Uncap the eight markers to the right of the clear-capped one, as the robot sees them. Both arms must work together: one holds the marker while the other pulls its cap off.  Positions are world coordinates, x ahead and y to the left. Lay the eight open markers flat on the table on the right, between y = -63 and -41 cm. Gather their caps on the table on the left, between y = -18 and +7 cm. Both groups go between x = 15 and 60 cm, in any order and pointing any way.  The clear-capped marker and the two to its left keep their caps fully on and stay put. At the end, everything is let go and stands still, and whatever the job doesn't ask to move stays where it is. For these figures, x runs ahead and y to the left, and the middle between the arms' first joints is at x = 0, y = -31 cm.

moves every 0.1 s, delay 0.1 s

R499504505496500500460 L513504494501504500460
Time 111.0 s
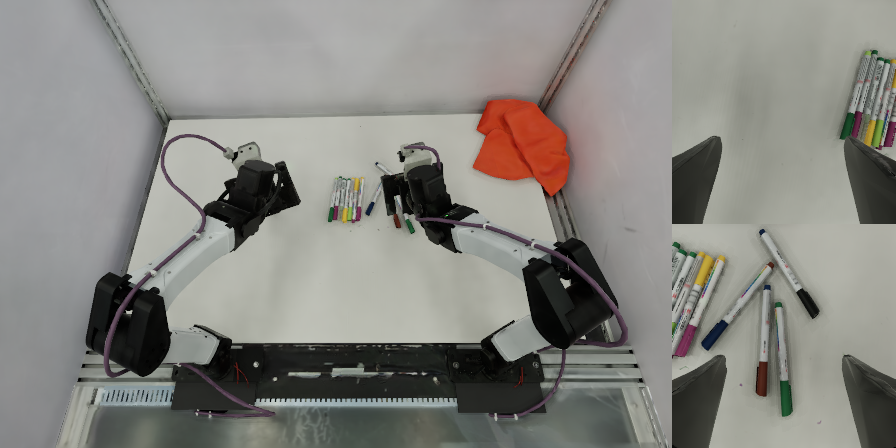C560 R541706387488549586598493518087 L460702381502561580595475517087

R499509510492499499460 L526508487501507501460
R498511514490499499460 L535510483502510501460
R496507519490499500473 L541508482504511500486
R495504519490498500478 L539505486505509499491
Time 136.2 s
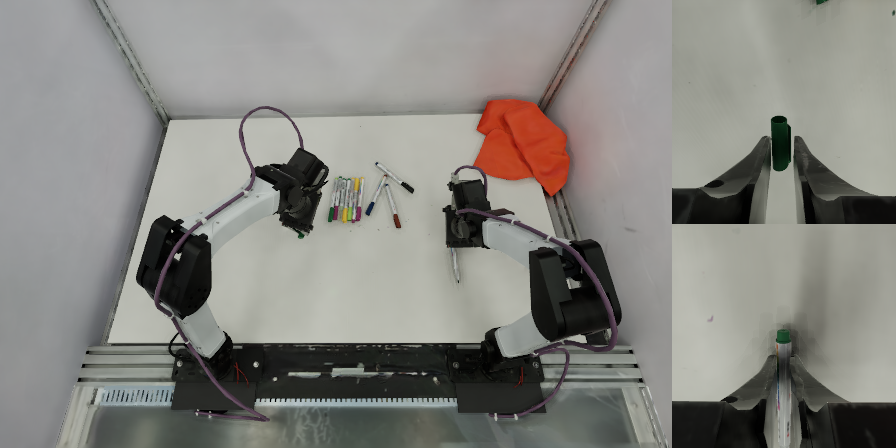C560 R571734365501588548600500497009 L474717366512595530594499466013

L467510514501504501490
L467511513501505500490
L461513514501505500490
L467511513501503499490
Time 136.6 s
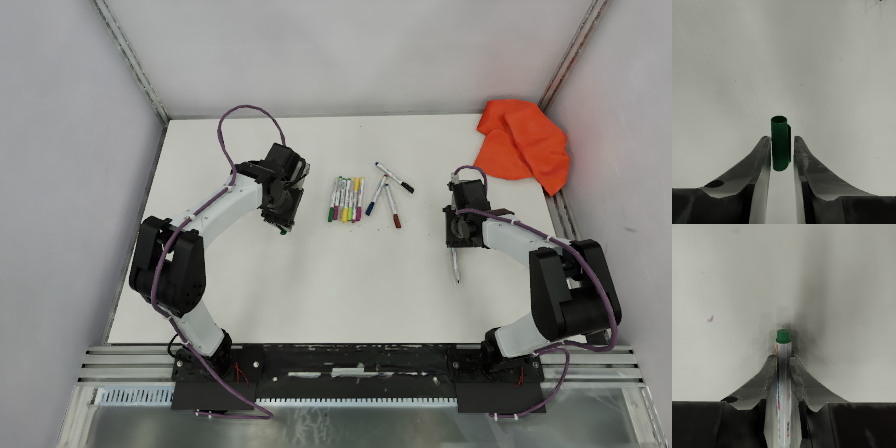C560 R571734365501588548600500497009 L463719370511595529594499466013

L470514514502504500490
L476517512502505499490
L477520511501505499490
L477521510501504499490
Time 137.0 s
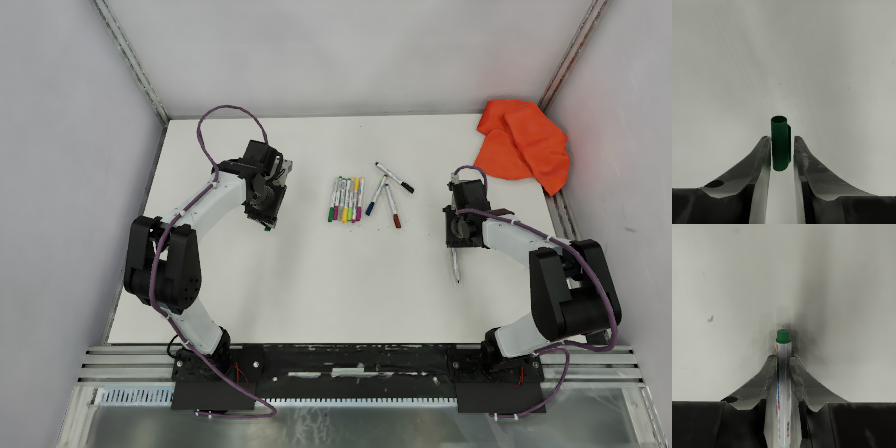C560 R571734365501588548600500497009 L454720373511595529594500466013

L479521510501503500490
L488520507500504500490
L493522505499504500490
L495524504499504500490
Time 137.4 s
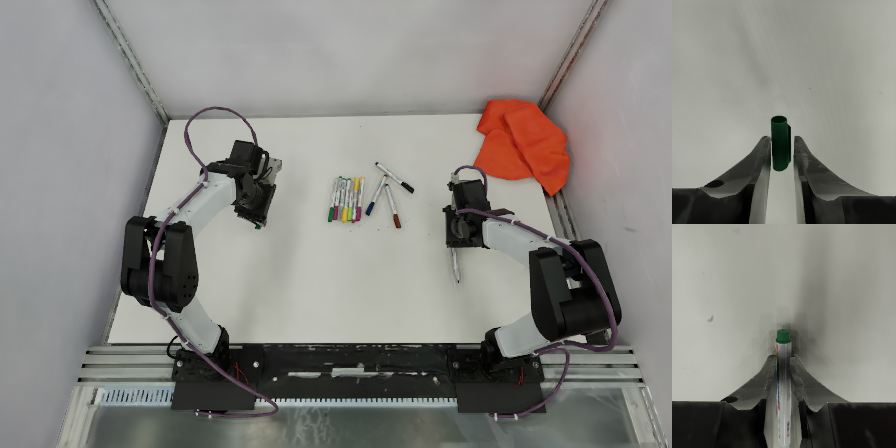C560 R571734365501588548600500497009 L448722376511594531594500466013

L495527503498503500490
L493528501498502500490
L494528502
L494527502
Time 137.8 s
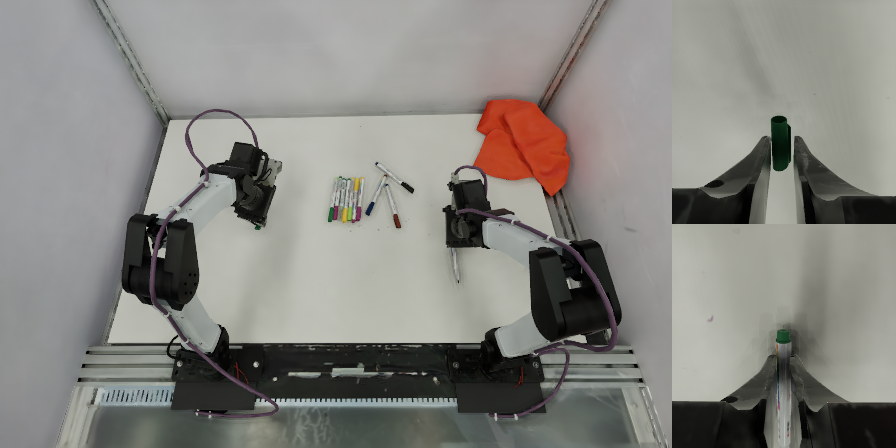C560 R571734365501588548600500497009 L447724376511594531594500465013

L494525502
L495523502
L496520501
L497519501498502499490
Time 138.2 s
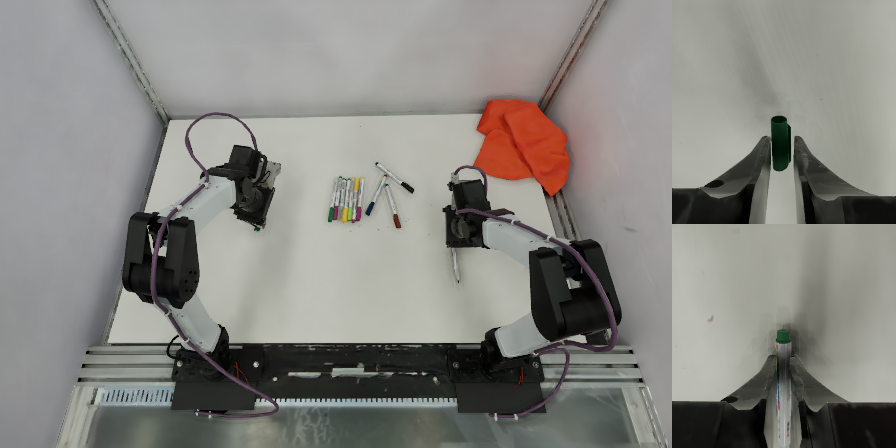C560 R571734365501588548600500497009 L447726377511594532594501465013

L497518500498502499490
L497518499497502499490
L497518499497502500490
L498516498497502500490
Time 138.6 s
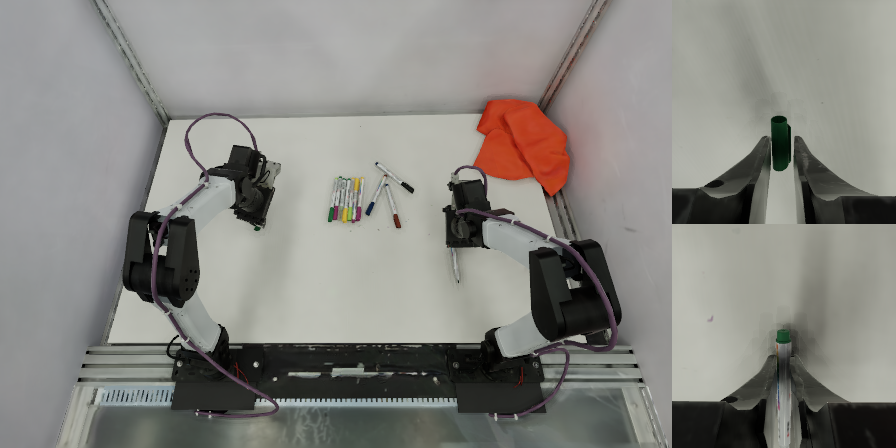C560 R571734365501588548600500497009 L446728377512594531594500465013

L499510499
L500503501
L500499502
L500498501
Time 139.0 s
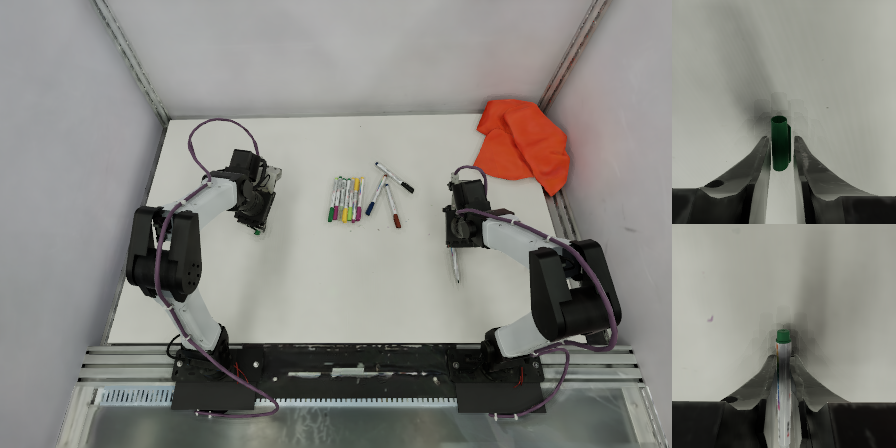C560 R571734365501588548600500497009 L446731377512595529593499463013

hold
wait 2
R500500500500500500514 L500499499500499500514
R500500500500500500513 L500499499500499500511
R500500500500500500512 L500499499500499500509
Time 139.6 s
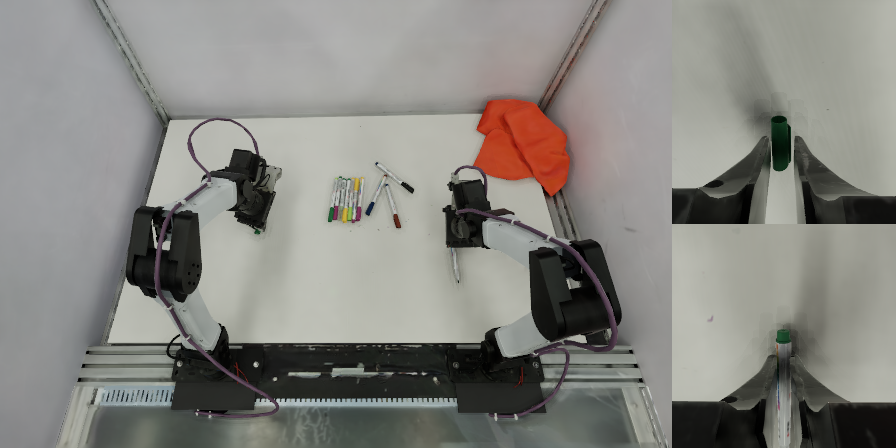C560 R571734365501588548600500497015 L446731377513595529593499463018

hold
hold
hold
hold
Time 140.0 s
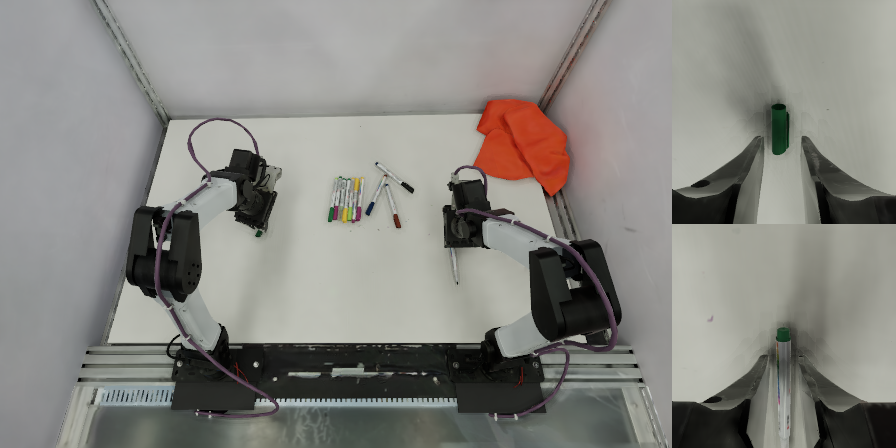C560 R571734365501588548600500497021 L446731377513595529593499463023

R500476500 L500476499
R500453500 L500452499
R491450514501496500500 L513449496504499498500
R482457530503491500500 L527451497510499494500
R478479531500489500500 L534467490510498493500
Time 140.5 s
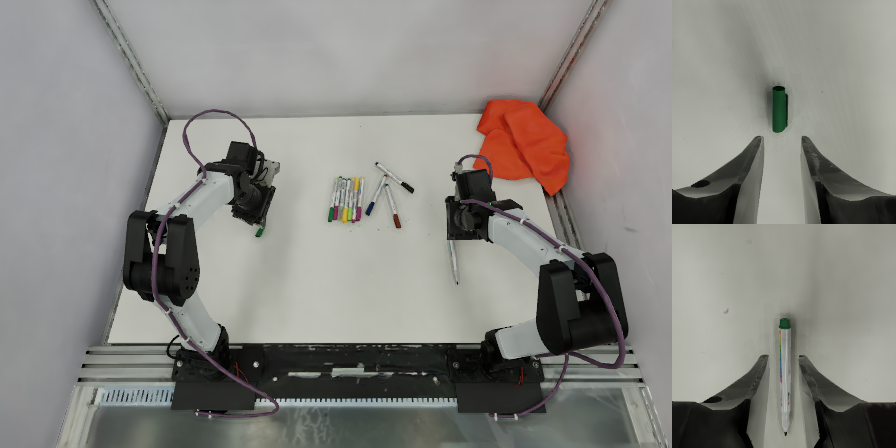C560 R571722367501586551600501497021 L446723376513594530593499464023

R475498529496486499500 L542483485509499492512
R472504530496484499500 L545493485508498492512
R470500535499483500500 L544495489510497491509
R469498539501483501500 L545491494513496491500
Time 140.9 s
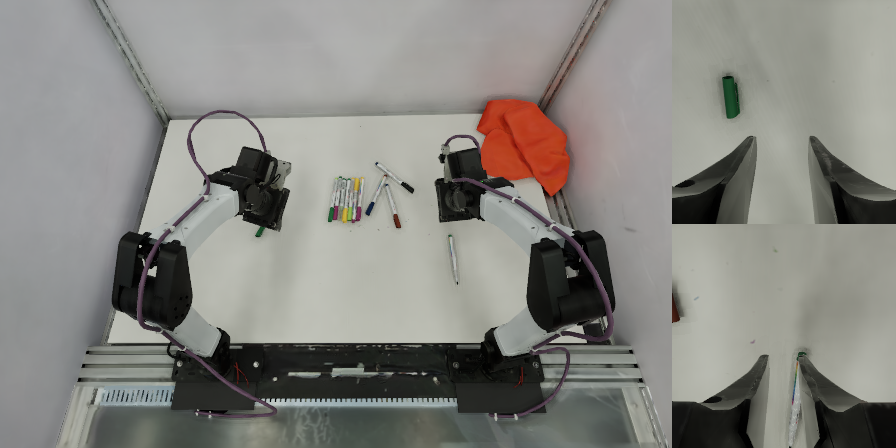C560 R565720377496586550600500508021 L458718370520591536593495462034

R468498541502483501500 L545489497515495490500
R468498542502483501500 L544488499515494490500
R467500542502483501500 L545489499515494490500
R466501542502482501500 L545489500515494490500
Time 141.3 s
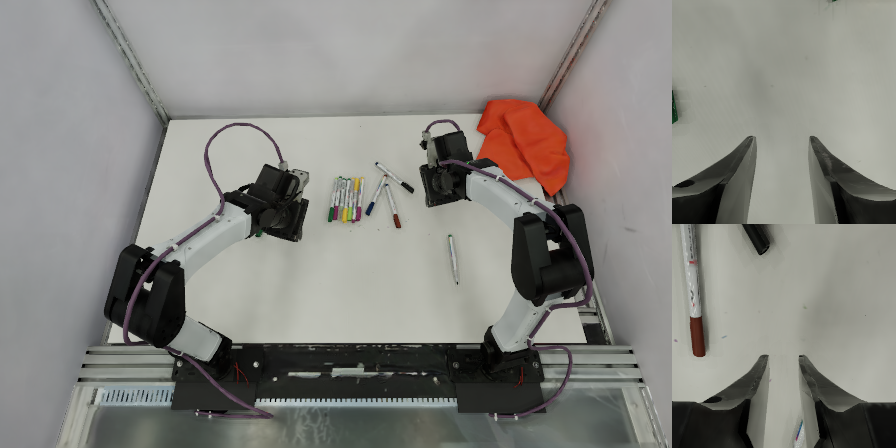C560 R558720389488586550598501522021 L471718364526586543592491462034

R467502539501483501500 L544489500515494490500
R466504538501482501500 L545489499516494489500
R466506537500482501500 L545488499516493488500
R467506536500482501500 L545488500516493488500
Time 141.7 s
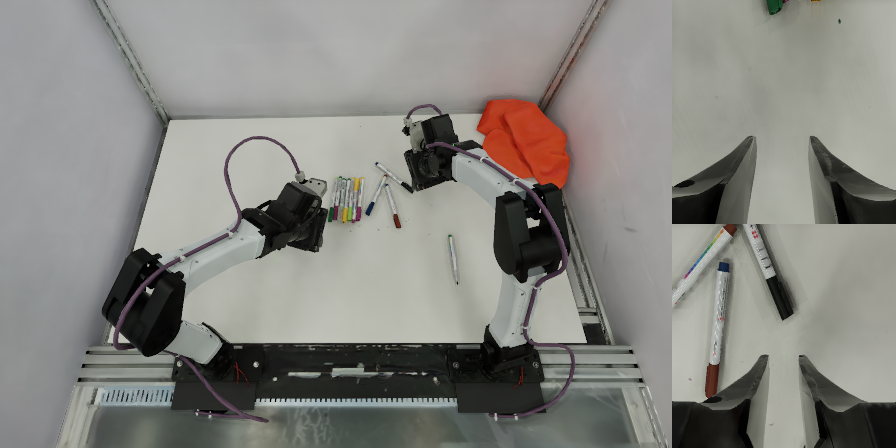C560 R550720402480584550593501536021 L484719359531580550592488462034

R466508536500482501500 L546486501517493487500
R467509533500482501500 L545486502517493487500
R468510530500483501500 L542489501515493488500
R474509520499486500500 L532491504512493491500
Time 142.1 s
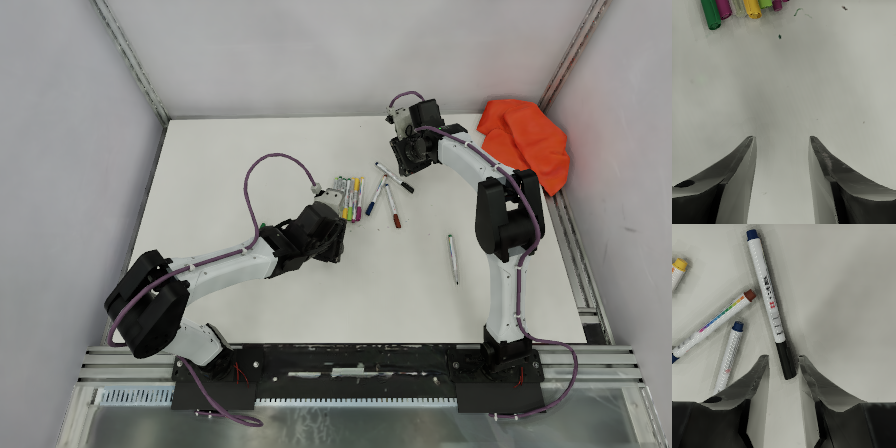C560 R543722415473583549587500548021 L496718355538571559591484461034

R477511514499488500500 L527494505510493492500
R480511511498489500500 L523497505509493493500
R480511512499489501500 L522498503509494494500
R482512511499490501500 L521499502508495494500
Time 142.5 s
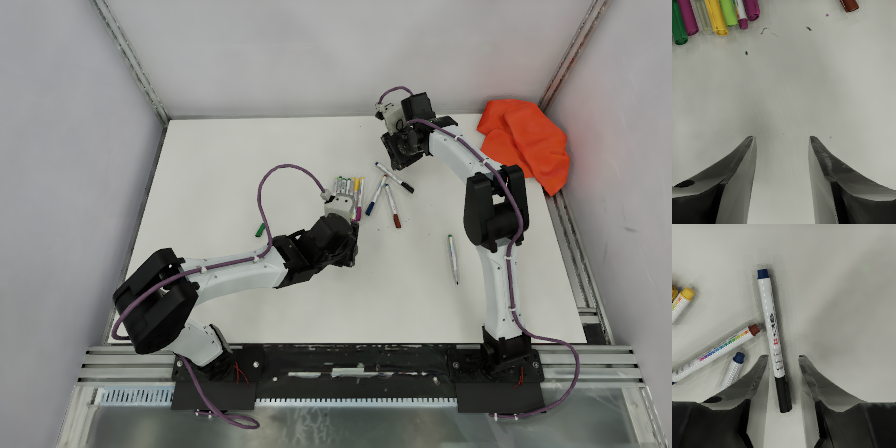C560 R538723422469582547583499556021 L504718354540564565591481463034

R483512507498491501500 L517498503507496495500
R484510505498492501500 L515497504507496495500
R484509506499493501500 L514497504506496496500
R484509505499493501500 L514499503506497496500
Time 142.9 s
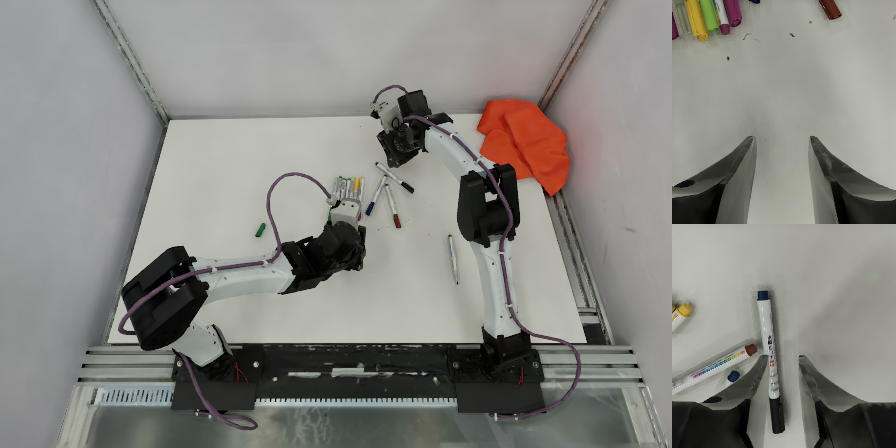C560 R536725425466582545579499561021 L508718353541560568591480463034

R484509505499493501500 L514499502505497496500
R485509504498494501500 L512498502505497496500
R487508501498495501500 L509498503505497497500
R488507499498496501500 L507498503504497498500
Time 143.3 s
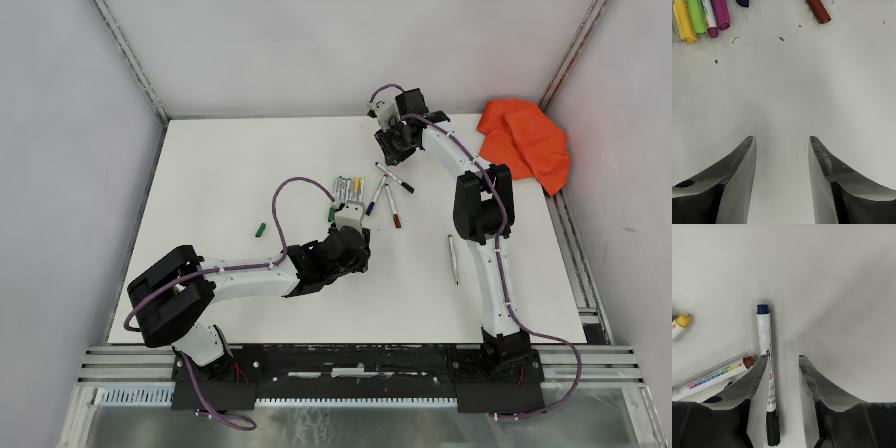C560 R535726427465582545578499563021 L511719352542558569590479463034

R489506497498496501500 L505499504503497498500
R489505498499496502500 L504499503503497499500
R489505498499497502500 L504499503503498499500
R489505498499497502500 L504499503503498499500
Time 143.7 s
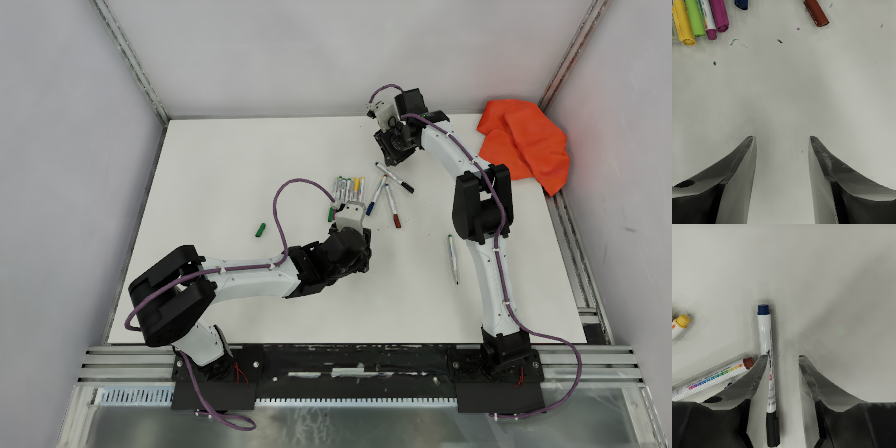C560 R535727427464583544577499564021 L511718352542557571591479464034

R490505499499497501500 L504499503502498499500
R493504500 L503498502
R497502501 L502497502
L502497501
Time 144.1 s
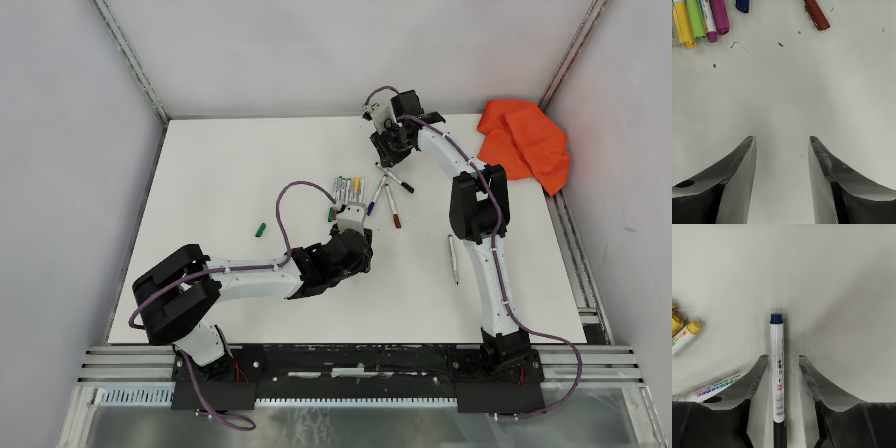C560 R532728427462582542575501566021 L512719353541556572591479465034

R502498500 L502497501
R502498501 L502497501
R502498501 L502498500
R502498501 L502498500
R502498501 L502498500
R502498501 L501498500
R502499501 L502498500
L501498501
L501498501
L501498500
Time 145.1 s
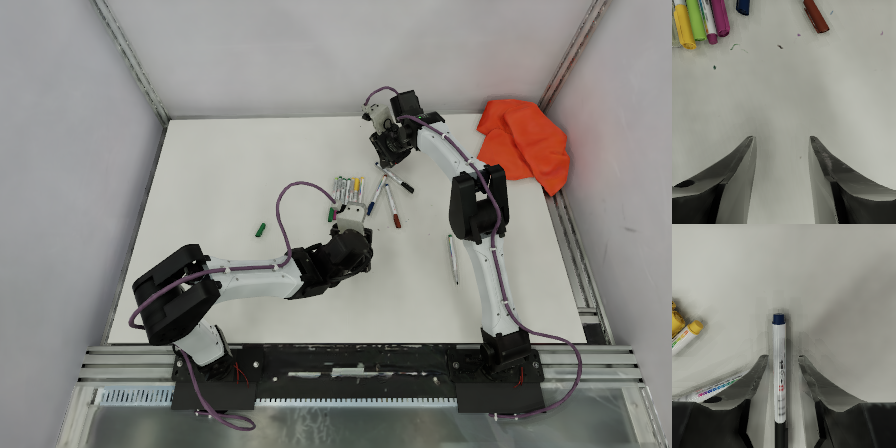C560 R531729427462583542575501566021 L512719353541555573591479465034

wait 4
R499503499
R498507497500499501500
R499509497
R500512497
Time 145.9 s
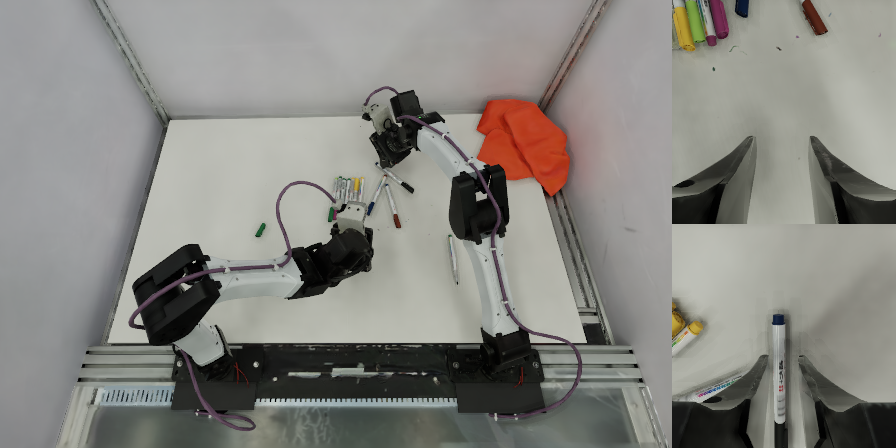C560 R531729427462583542575501566021 L512718353541555573591479465034

R499512497
R498508498
R498507499
R499508498
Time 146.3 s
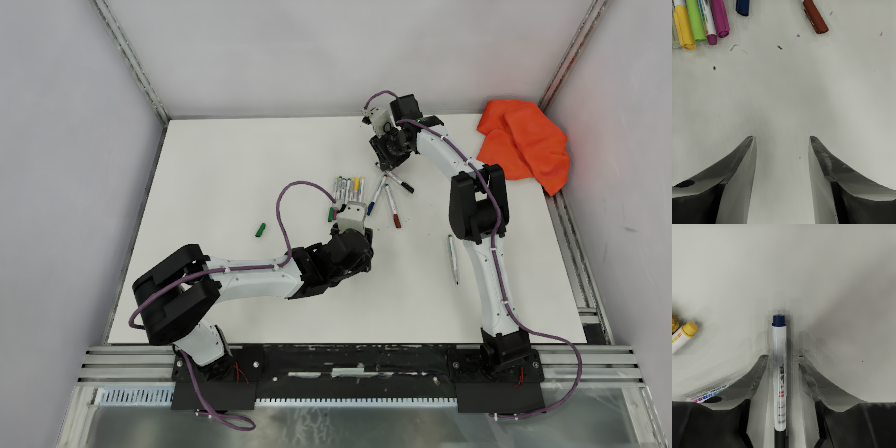C560 R531731426462583541575501567021 L512718353541555573591479465034

R499509498
R499510497
R499508497
R499507497
